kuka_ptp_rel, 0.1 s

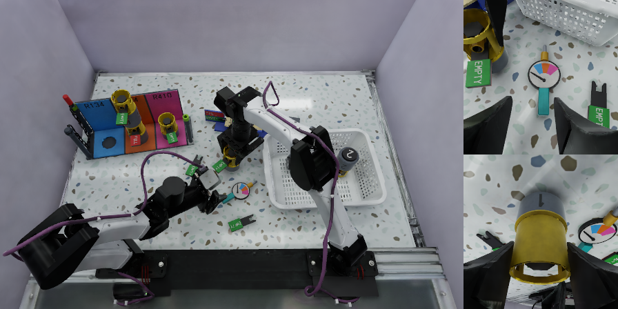R joints 38 135 122 -77 1 85, 334 12 70, 0 1 -100, -73 -69 -1, 56. L joints -46 70 11 40 9 5, 207 52 83, 53 -79 -31, -84 -55 -2, 51. Camera -165 19 967, 49 -1 -87, -1 -100 0

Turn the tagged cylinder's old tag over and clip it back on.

R: PTP_REL {A1 -0.02, A2 -0.05, A3 -0.12, A4 0.05, A5 0.00, A6 -0.02}
R: GRIP(42.0)
L: PTP_REL {A1 1.60, A2 1.22, A3 0.33, A4 1.41, A5 0.56, A6 0.10}
L: GRIP(59.1)
